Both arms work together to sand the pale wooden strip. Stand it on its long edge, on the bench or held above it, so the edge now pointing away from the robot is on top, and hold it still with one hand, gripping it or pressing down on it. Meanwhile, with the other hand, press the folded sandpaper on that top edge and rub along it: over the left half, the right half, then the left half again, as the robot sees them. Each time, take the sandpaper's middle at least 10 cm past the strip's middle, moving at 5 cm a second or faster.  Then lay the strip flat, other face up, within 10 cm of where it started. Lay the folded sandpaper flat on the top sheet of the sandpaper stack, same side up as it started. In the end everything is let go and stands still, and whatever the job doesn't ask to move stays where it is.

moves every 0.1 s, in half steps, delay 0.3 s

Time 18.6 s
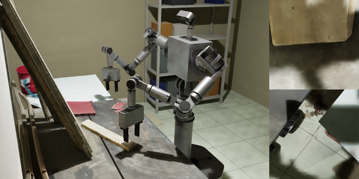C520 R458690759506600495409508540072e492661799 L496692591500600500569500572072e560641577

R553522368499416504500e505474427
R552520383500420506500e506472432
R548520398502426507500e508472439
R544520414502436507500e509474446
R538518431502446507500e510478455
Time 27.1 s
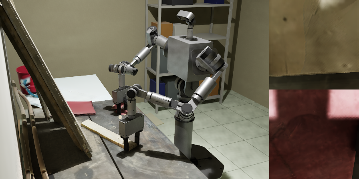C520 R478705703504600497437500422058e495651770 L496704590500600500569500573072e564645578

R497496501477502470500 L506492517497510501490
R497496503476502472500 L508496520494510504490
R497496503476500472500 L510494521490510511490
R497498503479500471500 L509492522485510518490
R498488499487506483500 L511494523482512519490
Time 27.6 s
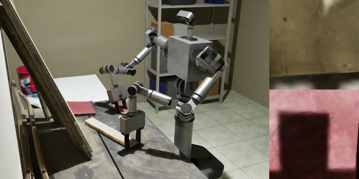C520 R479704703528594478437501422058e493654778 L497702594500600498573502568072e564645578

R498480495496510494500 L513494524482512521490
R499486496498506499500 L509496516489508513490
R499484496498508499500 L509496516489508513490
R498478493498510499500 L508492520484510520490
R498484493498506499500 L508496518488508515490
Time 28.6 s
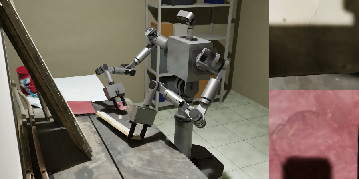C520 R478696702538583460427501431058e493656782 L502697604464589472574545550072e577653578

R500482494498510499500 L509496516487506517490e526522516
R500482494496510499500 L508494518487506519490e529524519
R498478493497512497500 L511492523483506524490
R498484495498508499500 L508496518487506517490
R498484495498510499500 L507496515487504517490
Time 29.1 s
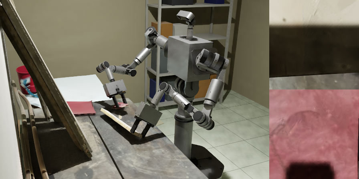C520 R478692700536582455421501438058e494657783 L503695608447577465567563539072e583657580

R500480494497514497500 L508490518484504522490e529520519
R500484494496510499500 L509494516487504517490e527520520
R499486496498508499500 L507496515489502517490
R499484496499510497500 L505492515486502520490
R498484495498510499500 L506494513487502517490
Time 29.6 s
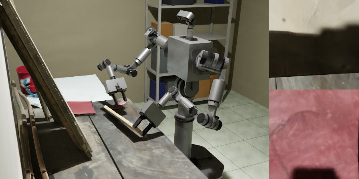C520 R478687699533580450416501446058e496658783 L505692612434563458556578529072e588661583

R498484495496512499500 L505492515484502520490
R500482494497514497500 L506488517481502527490e520514520
R500480494497514497500 L505488517481504527490e521514518
R498480493496514499500e499504508 L504490512482504525490
R498482493496514499500e498504510 L502490507483504524490
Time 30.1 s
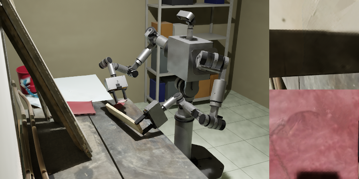C520 R478683698529579445410502456058e497659783 L506689616422539452537592515072e592663587

R499484496498512499500 L501490504483504524490
R499484496498510499500 L499490502484502522490
R499484496497510497500 L500490500484502520490
R499490497498506499500 L500494500490502511490
hold
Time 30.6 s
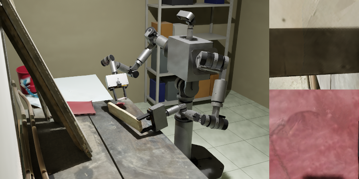C520 R477678696524577441406503466058e498660784 L506687618414516451518598501072e594665589

hold
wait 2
R501500492503500499500e496496494
R501504473504498499500e486482480
R501506451510496502500e477468464
R499510438516496502500e468452448
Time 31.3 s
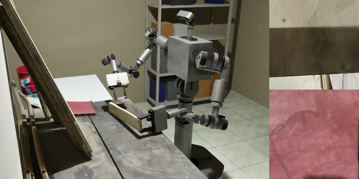C520 R477677696522576439405504470058e499660783 L506686618413507451511599496072e593665590

R492510433519496505500e466442443
R485510441520498509500e468436443
R480506454519500511500e473440452
R480504467516500508500e480448461
R485502482509500505500e489468477
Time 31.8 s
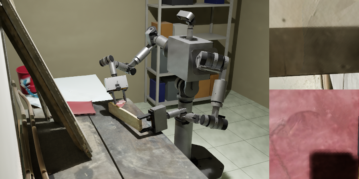C520 R476680681521585452405506469058e492649773 L506686618413507451511599495072e593665590

R494500493e496488492
hold
hold
hold
hold
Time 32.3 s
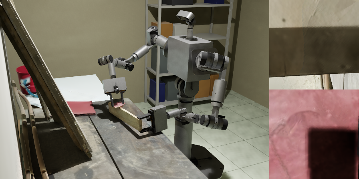C520 R473681676517589458405504469058e489641766 L506686618413507451511599495072e593665590

R500502500
R501504498
R501504498
R503504499
R503504499
R503506499
R503504499
R502504501
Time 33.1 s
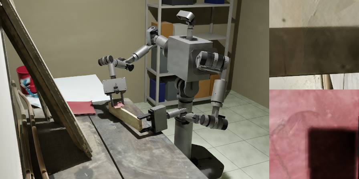C520 R473682676517589458405504469058e489641766 L506686618413507451511599495072e593665590

R500504500
R500504500
R501504498
R501506498
R500506500
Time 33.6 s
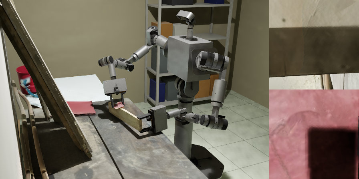C520 R473683676517589458405504469058e489642766 L506686618413507451511599495072e593665590

R500504500
R500506500
R502506501
hold
R500500500
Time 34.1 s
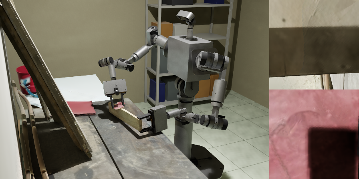C520 R473684675517589458405504470058e490642766 L506686618413507451511599495072e593665590

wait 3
R500502500
hold
R506500489496500499500
R512498479491500497500
R515498476489500496500
R517498476489502496500
R518496475489502496500
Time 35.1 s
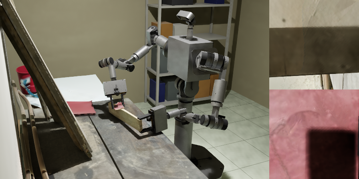C520 R474684674517588456405503470058e490643766 L507686617414507450511599495072e593665590

R515498478489500496500
R516498478489500496500
R517498476489500496500
R517498476489500496500
R517498476489500496500
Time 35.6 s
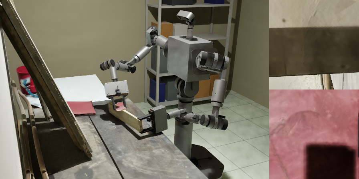C520 R477683668519583447405503470058e493646767 L507686617414507449511599495072e593665590

R518498475489500496500
R515498478491500495500
R514498480491500495500
R517498476489500496500
R517500476489500496500
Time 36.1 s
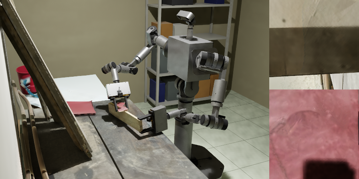C520 R481682661522575438405503470058e497649767 L507686617414507449511599495072e593665590

R517500476489500496500
R517498476489500496500e502506505
R516498480491500497500e498504506
R514500480491500497500
R515500476487500495500
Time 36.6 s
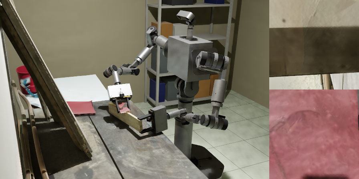C520 R484681654523568430405502470058e500650767 L507686617414507449511599495072e593665590

R515498476487500495500
R517498476488502493500
R514498480489502494500
R514502480494500498500e496498499
R515502478e492490493
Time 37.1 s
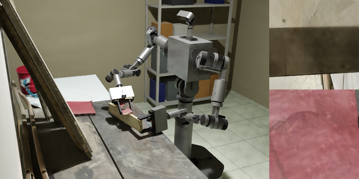C520 R488680647526557422405502470058e502652767 L507686617414507449510599495072e593665590

R515502478
R515498476
R515500476
R516500474
R516498474
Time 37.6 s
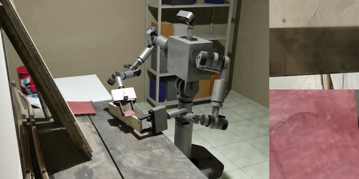C520 R491680642526555420405502470058e503651765 L507686617414507449511599495072e593665590

R517498476
R517498476
R515498476e495482483
R503500497e489496500
R491504518
